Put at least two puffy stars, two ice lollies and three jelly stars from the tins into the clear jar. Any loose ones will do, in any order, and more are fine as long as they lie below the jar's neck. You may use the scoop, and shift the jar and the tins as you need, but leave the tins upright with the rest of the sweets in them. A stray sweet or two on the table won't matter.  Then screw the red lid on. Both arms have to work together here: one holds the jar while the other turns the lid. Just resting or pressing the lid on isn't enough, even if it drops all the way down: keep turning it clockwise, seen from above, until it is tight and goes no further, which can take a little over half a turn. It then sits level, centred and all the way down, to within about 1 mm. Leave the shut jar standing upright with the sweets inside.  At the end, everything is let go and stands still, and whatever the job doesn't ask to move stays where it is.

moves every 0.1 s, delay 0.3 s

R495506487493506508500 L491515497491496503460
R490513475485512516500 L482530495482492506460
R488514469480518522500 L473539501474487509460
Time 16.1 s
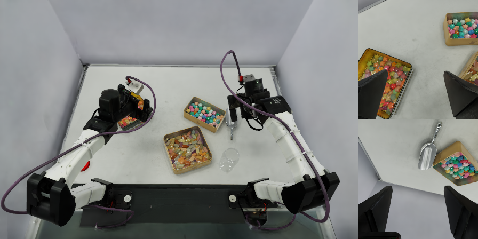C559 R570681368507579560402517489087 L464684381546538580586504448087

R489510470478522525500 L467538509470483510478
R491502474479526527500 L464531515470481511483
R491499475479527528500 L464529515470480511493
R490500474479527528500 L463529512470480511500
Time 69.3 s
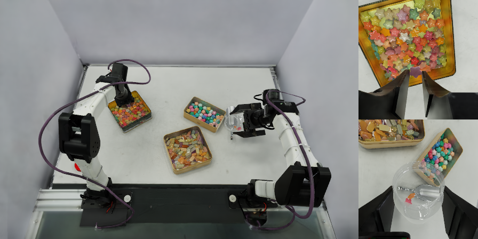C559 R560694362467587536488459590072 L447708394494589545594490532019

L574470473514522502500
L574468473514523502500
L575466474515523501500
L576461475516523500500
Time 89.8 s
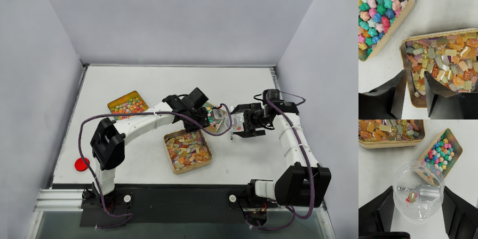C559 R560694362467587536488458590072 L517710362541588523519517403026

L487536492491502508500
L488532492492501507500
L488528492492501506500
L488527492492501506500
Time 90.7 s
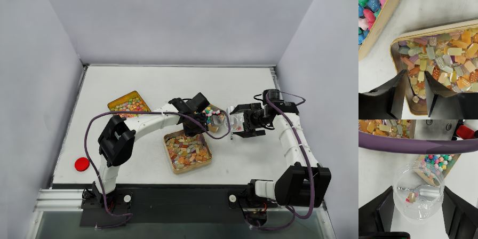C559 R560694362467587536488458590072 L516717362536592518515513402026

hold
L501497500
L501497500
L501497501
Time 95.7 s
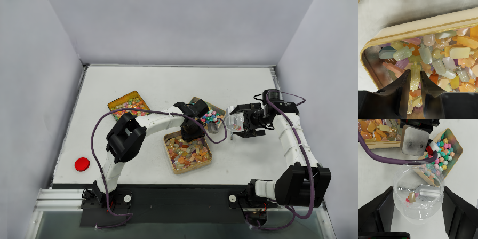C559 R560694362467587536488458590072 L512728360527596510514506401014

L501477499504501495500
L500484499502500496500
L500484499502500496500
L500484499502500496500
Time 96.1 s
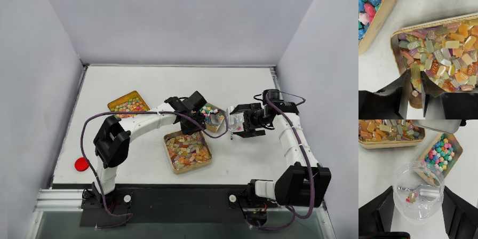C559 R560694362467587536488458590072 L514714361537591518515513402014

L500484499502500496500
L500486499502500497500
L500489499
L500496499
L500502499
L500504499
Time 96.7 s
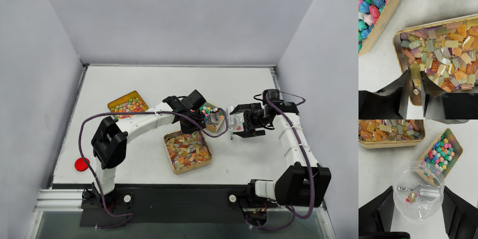C559 R560694362467587536488458590072 L514710361540590520516515402014

L500504499
L500504499
L500504499
L500504499
L500503499
L500503499
L500503499
L500503499
L500503499
L500503499
L500503499
L500503499
L500503499
L500502499
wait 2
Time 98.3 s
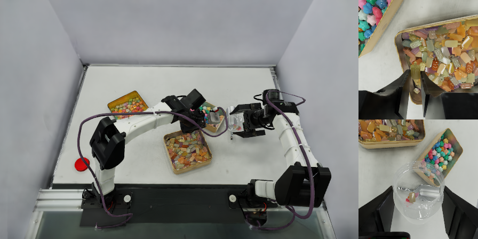C559 R560694362467587536488458590072 L514709361540589521516515402014

hold
L508493498499498495508
L517486496497495489500
L531468494497492481500
L544449494499489474500
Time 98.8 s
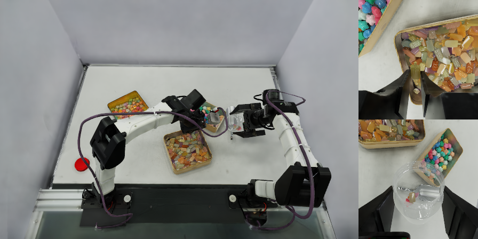C559 R560694362467587536488458590072 L514710361540589520516515402014

L551431491501489469500
L556414487503490466500
L559408487505492468500
L560410489505494471500
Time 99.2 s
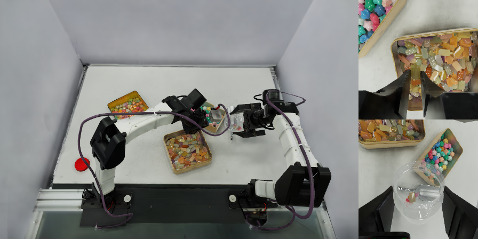C559 R560694362467587536488458590072 L521707359548586519526507404014

L563424495506497475500
L564441500506498479500
L555471508504498486500
L543493512502498491500
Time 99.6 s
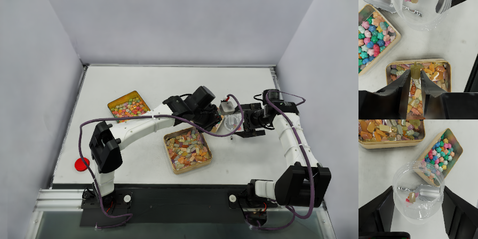C559 R560694362467587536488458590072 L535689354564573524531504405014

L528502513502497495500
L520498513503497495500
L517488511504497493500
R499498500 L514486510504497493500
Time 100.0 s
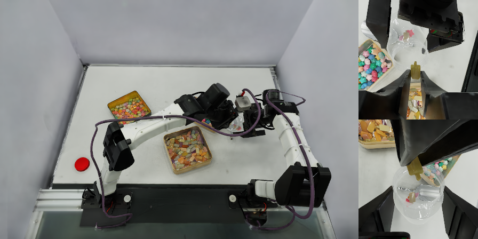C559 R560694362467587536488458590072 L550686355571566523530502405014

R498497500 L512486509504497494500
R499498500 L511485508504497494500
R499498500 L510485508504497494500
L509484507504498494500
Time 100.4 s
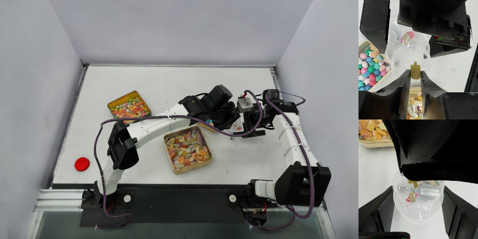C559 R560695362468588536488459590072 L552688356571566523530501405014

L508483507504498495500
L508483507504498495500
L508484506503498495500
L506486504503498496500
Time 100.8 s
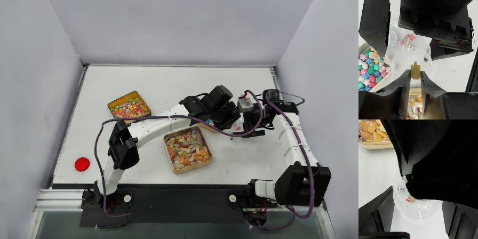C559 R559695361467587535488459590072 L553689356571566524530501405014

L504491502502499497500
L502496500
L500498499
L500499498
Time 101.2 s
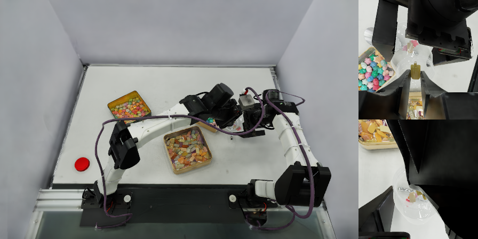C559 R559695361467587535488459590072 L554686358573563527532503405014

L500499498
L500499498
L500499498
L500499498
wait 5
L499499500499500500514
L499499500499500500513
L499499499499500500510
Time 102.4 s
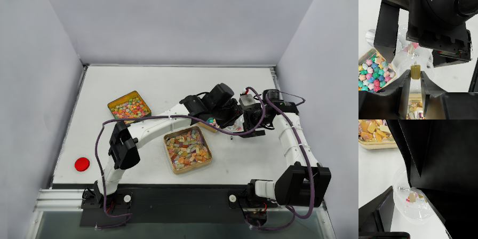C559 R559695361467587536488459590072 L555685358573562527533503406014

L498500500
L498500500
L498500500
L491496496499500502500
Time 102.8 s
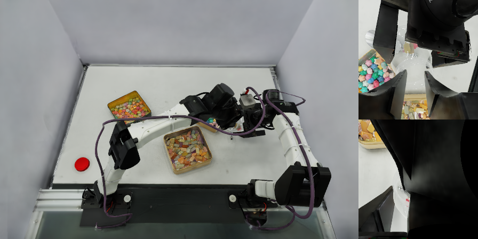C559 R560695362467588536488459590072 L555685358574562527532503405027

L483493491498499504500
L472482496498496503500
L461471501498493501500
L453478523499486501500
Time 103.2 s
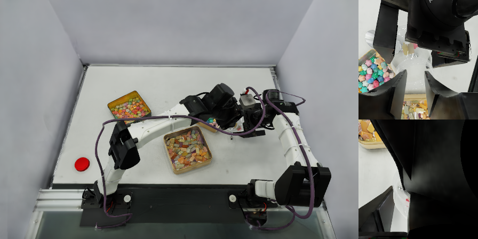C559 R560695362467588536488459590072 L555685358573562527533503405027

L448490543499480501500
L453520563497475505500
L463546570494473508500
L475561569493474509500
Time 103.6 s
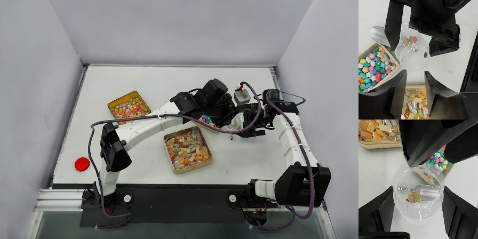C559 R560694362467587536488459590072 L547675357574560530537501407027

L482573567492475510500
L483577567492475511500
L482569569493474510500
L485555571496476507500
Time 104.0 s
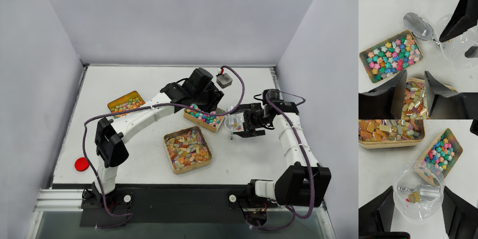C559 R560694362467587536488459590072 L536686378560566544560499420027

L487548569498478505500
L488549552497484506500
L488553535495488507500
L488550517494493508500
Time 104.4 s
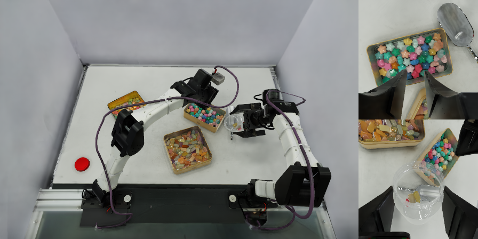C559 R560694362467587536488459590072 L534703396547573550574499433027

L490543507494495508500
L490531504496497507500
L491523505497497506500
L491517505498497505500
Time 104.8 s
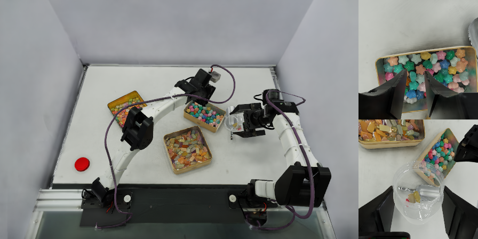C559 R560694362467587536488459590072 L533716406540576552580499440027

L491515505498497505500
L490515504498497505500
L491515504498497505500
L490516504498497505500
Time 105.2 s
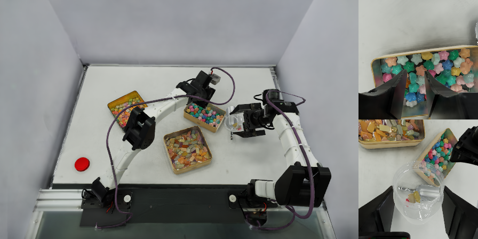C559 R560694362467587536488459590072 L533719406538577551580499440027

L490516504498497505500
L491515503498498504500
L492510503499498503500
L495503503
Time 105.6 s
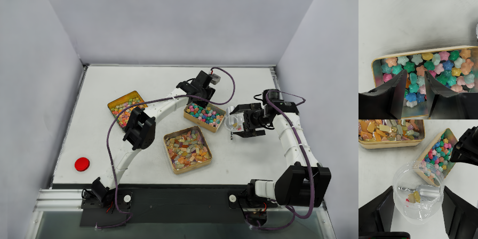C559 R560694362467587536488459590072 L532721406537578551581500441027

L498498502
L500497500
L502498499
L502498499
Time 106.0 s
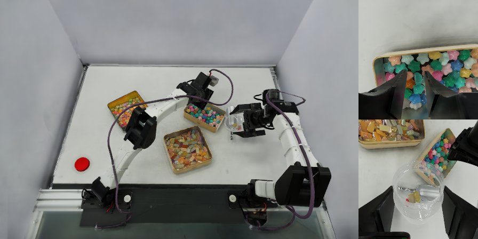C559 R560694362467587536488459590072 L530724407533580550582502443027

L502498499
L501498499
L502498499
L501498499
L501498499
L501498499
L501498499
L501497500
L502496500
L502495501
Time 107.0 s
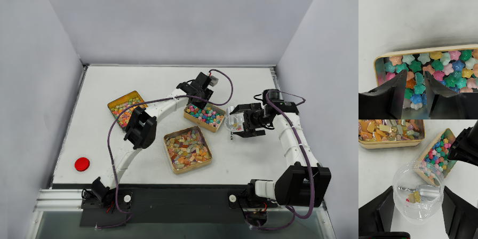C559 R560694362467587536488459590072 L530724407533580550582502443027

L501495500
L501495501
L502500502500500500500
L503505504499500501500
L502512503498500502500
L501521502497500503500
L497536497494500506500
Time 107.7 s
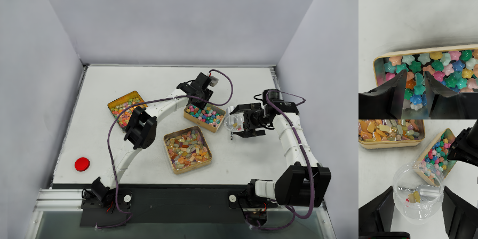C559 R560694362467587536488459590072 L530724407533580551582502443027

L495544495492500507500
L495541495493500507500
L495534495494500506500
L496524496495500504500
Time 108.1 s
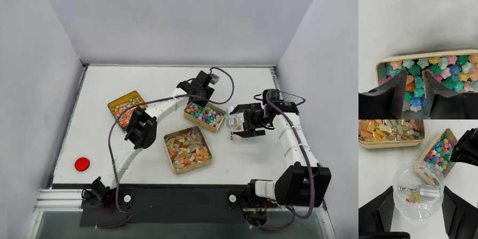C559 R560694362467587536488459590072 L531725408534579551582502443027

L497520497496500503500
L497520497496500504500
L497520497496500504500
L497520497496500504500
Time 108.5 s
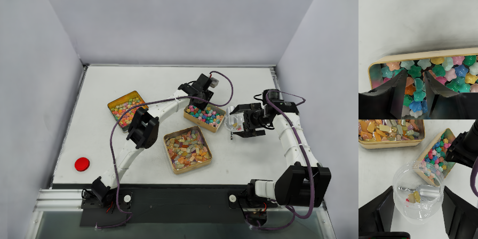C559 R560694362467587536488459590072 L531728408532581549582502443027

L497520497496500503500
L497519496496501503500
L497513496497500503500
L498506498
L498503499
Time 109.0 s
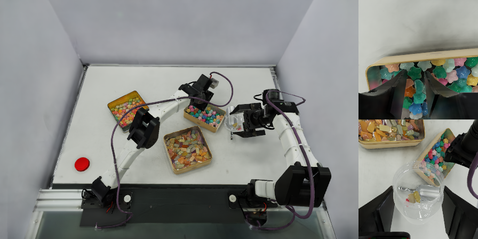C559 R560694362467587536488459590072 L530732407531582548582503443027

L498503499
L499503499
L499503499
L499503499
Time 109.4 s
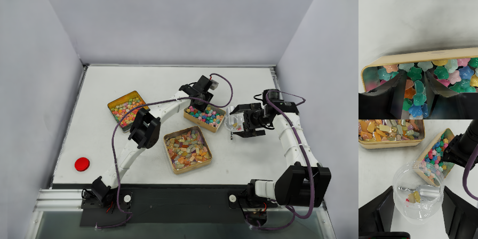C559 R560694362467587536488459590072 L530732407530583547582503443027

L499503499
L499503499
L499503499
L499503499
L499503499
L499503499
L499503499
L499503499
L499503499
L499502499
L499502499
L499502499500500500489
L499502499500500500489
L499503499499501500492
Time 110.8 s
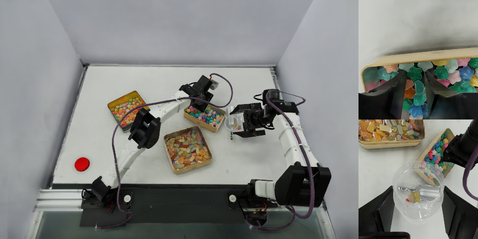C559 R560694362467587536488459590072 L530732407530583547582503443027

L500502498
L500502498
L500502498
L501490499501501498506
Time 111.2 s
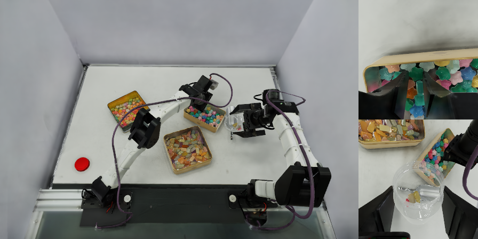C559 R560694362467587536488459590072 L530732408529583548582504443020

L502479500502501497500
L504460501505501494500
L505442502507501492500
L505426502509501490500
L506411505512500488500
L507416507513500488500
L506427508512500489500
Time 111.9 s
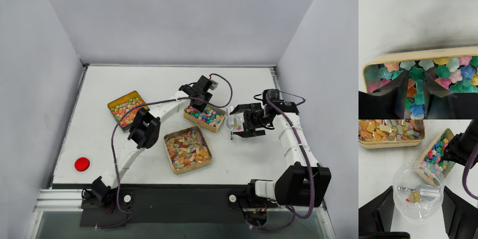C559 R560694362467587536488459590072 L529731406529583547582503443020

L506444507510500492500
L505457506508500493500
L505461506507500494500
L505461506508500493500
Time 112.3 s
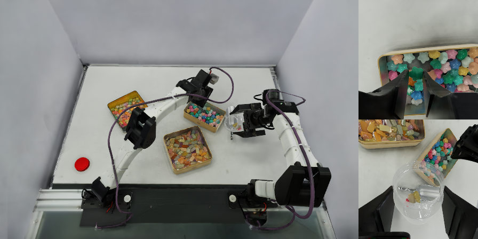C559 R560694362467587536488459590072 L530720407533580551582502443020

L505462506507500494500
L505464506507500494500
L505473506506500495500
L504486505504500497500
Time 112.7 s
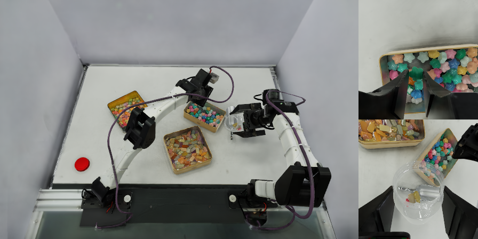C559 R560694362467587536488459590072 L530718407534579551582502443020

L504496504
L502501503
L502502502
L501505502
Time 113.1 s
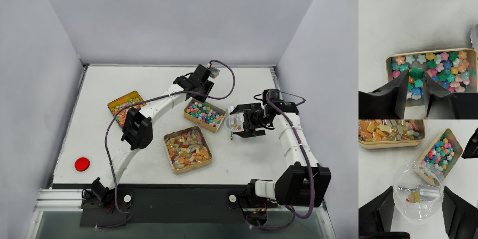C559 R560694362467587536488459590072 L531710408538574555582501443020

L500506501
L500507501
L500508500
L499508500
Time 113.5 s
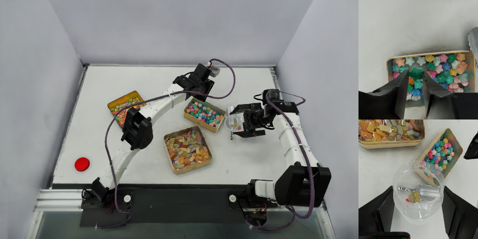C559 R560694362467587536488459590072 L531708408538573556582501443020

L499508500
L499509499
L500509499
L500508499
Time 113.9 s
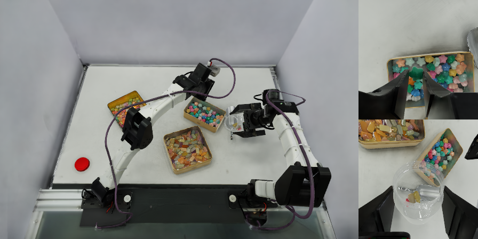C559 R560694362467587536488459590072 L531707409539573557582501443020

L499507499
L499504500
hold
hold
hold
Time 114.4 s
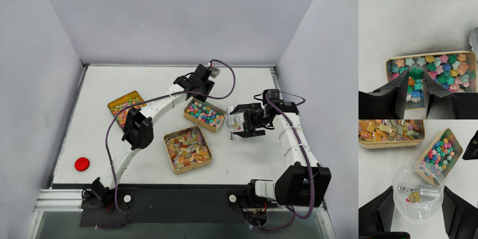C559 R560694362467587536488459590072 L531710409538574556582501443020

L501493497502499499508
L503488494503499497500
L503478479503499497500
L501464464504499497500
L505440446507500496500
L511422435509502493500
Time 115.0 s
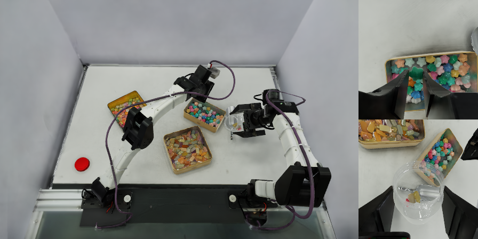C559 R560694362467587536488459590072 L531712408537575555582501443020

L512419431509502492500
L508427432508500492500
L505439435506499493500
L503448436505498495500
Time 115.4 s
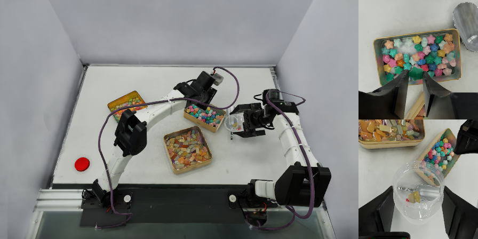C559 R560694362467587536488459590072 L532702392539574556579504439020

L513462442503498496500
L521474446502499496500
L529488458501499496500
L535494468501500495500
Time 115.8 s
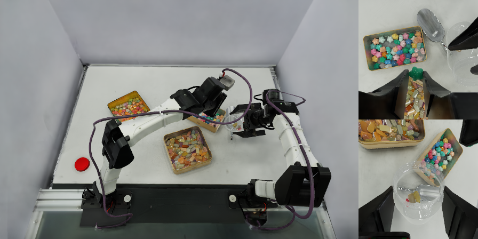C559 R560694362467587536488459590072 L538682372548565559576503435020

L530505485501498497500
L524518497500497499500
L515522506499496500500
L511517509499496499500
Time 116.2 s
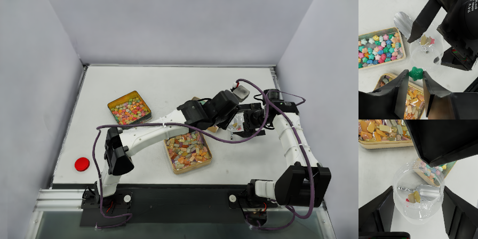C559 R560694362467587536488459590072 L549677357553561558573502431020

L508506508500496497500
L507499507500496496500
L505494505501496496500
L505493504501496496500
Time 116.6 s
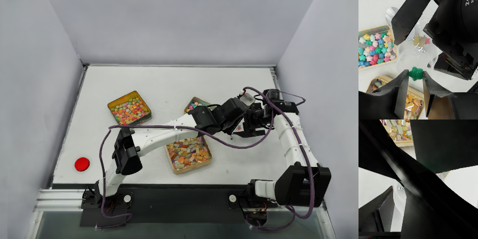C559 R560694362467587536488459590072 L553686357551565557572504431020

L503495503501496496500
L502496504500496496500
L502496504500496497500
L501497503500497497500
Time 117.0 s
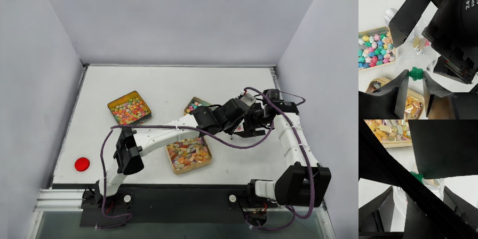C559 R560694362467587536488459590072 L554686357551564558573504431020

L501498502500497498500
L501498502
hold
hold
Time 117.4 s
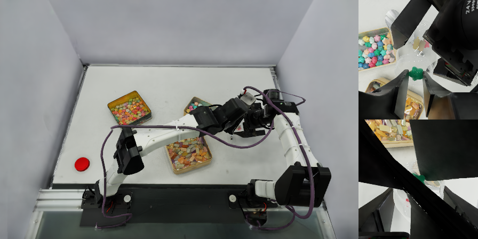C559 R560694362467587536488459590072 L555685358551563559574503433020

hold
hold
L501499500500501500514
L500499500500501500507
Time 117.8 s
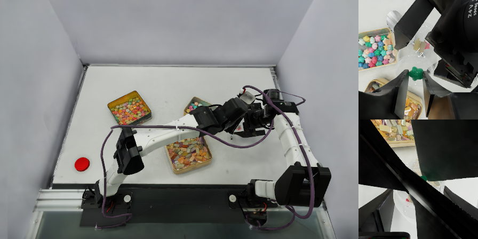C559 R560694362467587536488459590072 L555685358550563560575502434020

hold
hold
L501500498
L501500498
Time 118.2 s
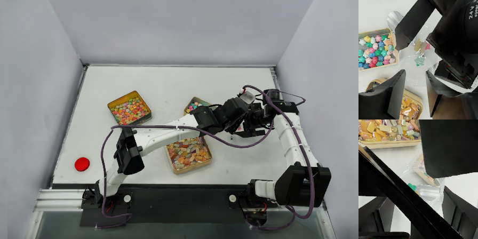C559 R560694362467587536488459590072 L555685359550562560575502434029

L501500498
L494495494499502501500
L488491489498502502500
L477481492498502501500
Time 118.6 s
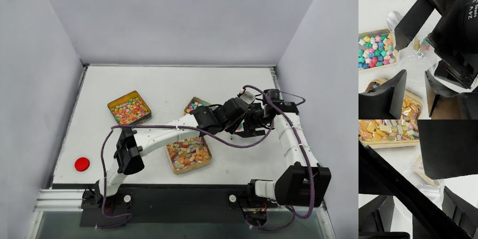C559 R560694362467587536488459590072 L555685359550562560575502434028

L465471495498501499500
L452476513496497499500
L443487530495493500500
L454519547493490504500
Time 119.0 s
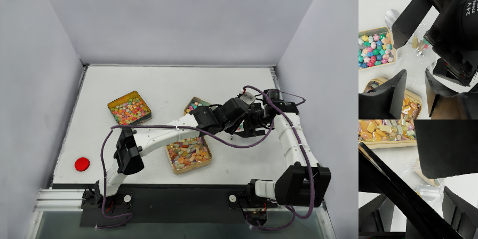C559 R560694362467587536488459590072 L554684357551563558574501433028

L468550551490490508500
L486571546488492510500
L496584543486493512500
L502579545487493509500
